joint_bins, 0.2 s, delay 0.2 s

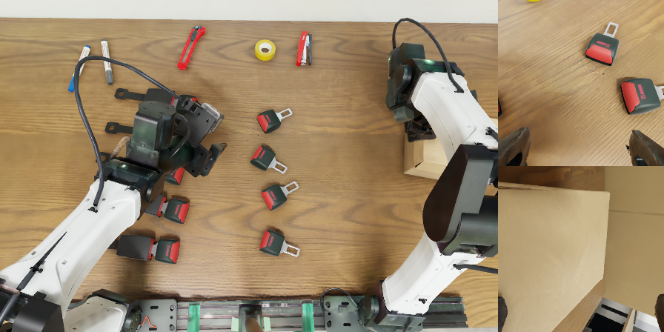R joints -5 115 88 -61 58 -1, 367 -430 150, -7 -85 -53, -7 -52 85, 95. L joints -19 82 45 -5 19 16, 351 83 132, 56 -51 -65, -67 -74 1, 67. Camera 60 28 788, 33 -4 -94, -2 -100 3

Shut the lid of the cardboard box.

128 128 129 127 128 128 255 128 128 128 128 128 128 179
